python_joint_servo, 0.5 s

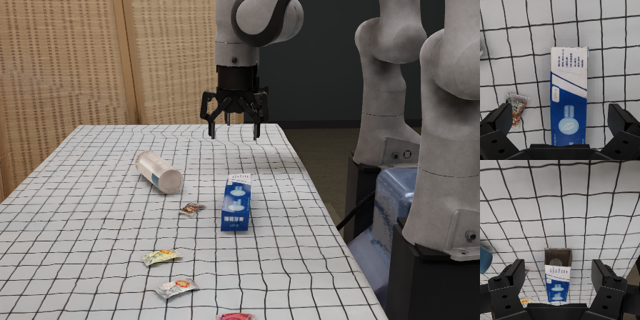R joints 14 -7 -16 -155 53 133 1, 383 -152 140, 0 61 -79, -100 1 0, 60. L joints -4 -6 -23 -148 -2 143 22, 399 55 149, 2 1 -100, -100 3 -2, 85. Camera 374 1181 438, 1 -96 -29, -100 -1 0
right.servo_j([0.241, -0.121, -0.274, -2.697, 0.929, 2.313, 0.026])
right.gripper.move(0.060)
left.servo_j([-0.065, -0.099, -0.401, -2.581, -0.035, 2.503, 0.383])
left.gripper.move(0.085)

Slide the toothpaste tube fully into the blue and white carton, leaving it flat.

right.servo_j([0.241, -0.121, -0.274, -2.697, 0.929, 2.315, 0.026])
left.servo_j([-0.048, -0.121, -0.419, -2.606, -0.087, 2.496, 0.436])
